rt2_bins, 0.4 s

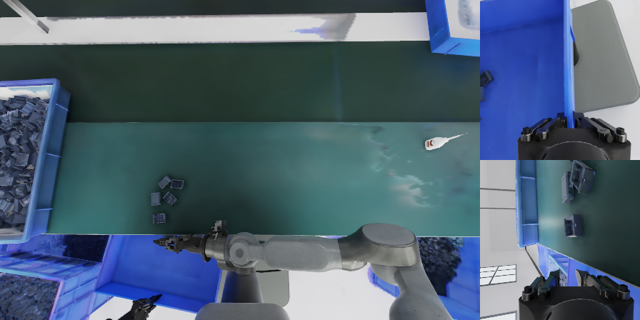R 166 284 22, 2 96 -29, -1 -29 -96, 28. L -54 311 -99, 14 -36 -92, -96 17 -21, 11. Camera 290 3 710, 22 1 -97, 0 -100 -1

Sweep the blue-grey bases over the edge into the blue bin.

0 128 128 129 128 128 128 180 128 128 128 128 128 128 255
